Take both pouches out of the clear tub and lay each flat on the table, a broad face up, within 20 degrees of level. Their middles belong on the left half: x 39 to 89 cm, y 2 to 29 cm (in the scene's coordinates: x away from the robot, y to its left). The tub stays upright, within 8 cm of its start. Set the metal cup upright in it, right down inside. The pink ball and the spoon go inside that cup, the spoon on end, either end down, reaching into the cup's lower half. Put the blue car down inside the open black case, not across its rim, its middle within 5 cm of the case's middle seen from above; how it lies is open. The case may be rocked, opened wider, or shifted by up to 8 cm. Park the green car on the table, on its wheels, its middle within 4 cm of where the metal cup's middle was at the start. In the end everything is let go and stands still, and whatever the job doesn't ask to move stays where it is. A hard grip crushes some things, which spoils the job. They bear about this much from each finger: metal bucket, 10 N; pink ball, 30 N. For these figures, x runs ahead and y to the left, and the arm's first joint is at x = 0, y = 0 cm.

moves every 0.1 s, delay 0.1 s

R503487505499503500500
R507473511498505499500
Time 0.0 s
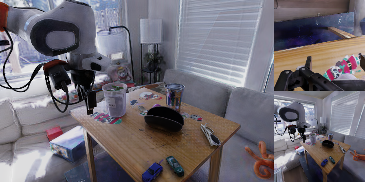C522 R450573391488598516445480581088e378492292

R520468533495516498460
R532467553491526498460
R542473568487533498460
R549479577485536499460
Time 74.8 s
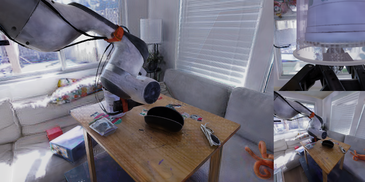C522 R467561441451516586413499450035e415490323

R503490509503501500514
R503490509503501500509
R503492508
R503494506
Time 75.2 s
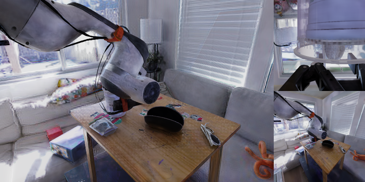C522 R467560442452515586413499451049e415490324

R503496504
R502499502
R501501501
R501502501
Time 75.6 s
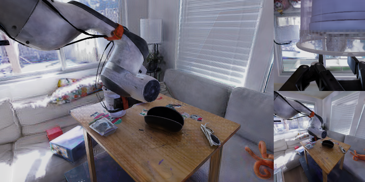C522 R467558443452514587413501451049e415490324

R501502501
hold
hold
hold
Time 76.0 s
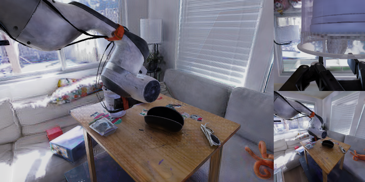C522 R468559443452514587413500451049e415490324

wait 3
R505490489498500500500
R510481479496500499500
R510475477484500492500
R507471476472499485500
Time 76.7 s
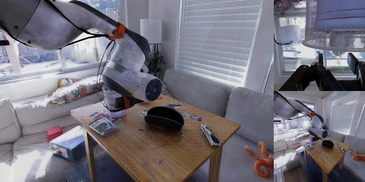C522 R470557443452516586412500452049e414490323

R505469476463499480500
R503469476459500477500
R504473476458501476500
R506479476458502476500
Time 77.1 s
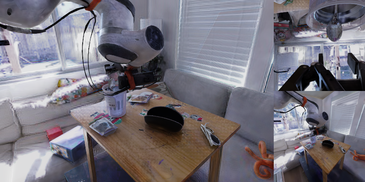C522 R472549436457553573414500449049e407488319

R509485479462503479500
R511489481466503481500
R510494484474502487500
R509497485480502492500
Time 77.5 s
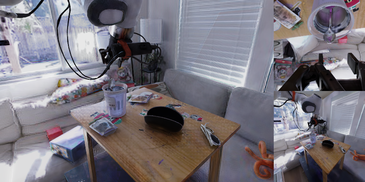C522 R473543432474584548413502450049e402488319

R509501488487501497500
R508503490492501499500
R506504491494501500500
R504504491495501501500
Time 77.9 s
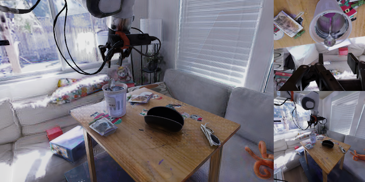C522 R474542431479589540413502450049e403488320

R503503490495501501500
R502502490495501500500
R502501492496501500500
R502500494
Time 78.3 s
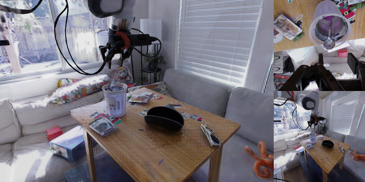C522 R475543430479591537413500451049e403488320

R501500497
R501500498
hold
hold
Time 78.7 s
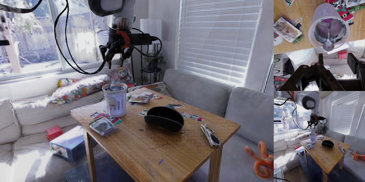C522 R475543428479591536413499451049e404488320

hold
hold
hold
hold
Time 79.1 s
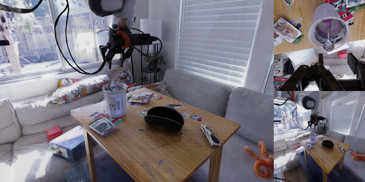C522 R475543428479591536413499451049e404488320

hold
hold
hold
hold
